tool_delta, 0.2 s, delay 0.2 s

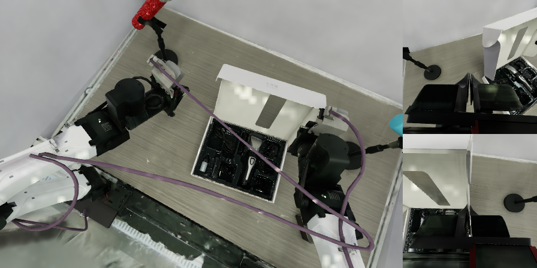R 283 602 167, 27 50 83, 95 0 -31, 2. L -48 554 278, 71 28 64, 67 1 -74, 3. Camera 770, -1 97 26, 100 1 0

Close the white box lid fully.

R480497469499544500498 L519502521469490512497
